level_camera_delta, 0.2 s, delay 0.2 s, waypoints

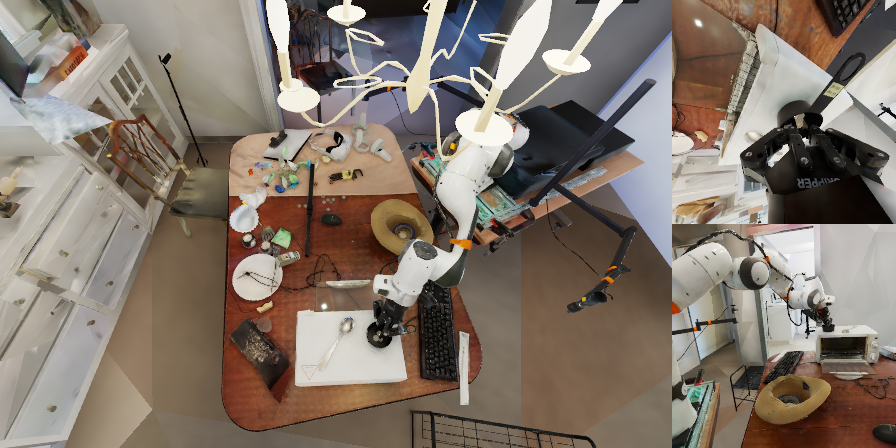R 146 957 204, -27 86 -42, 54 -23 -81, 18. Camera 1195, 0 84 55, 100 0 0

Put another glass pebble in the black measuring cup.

R497498497500500502482
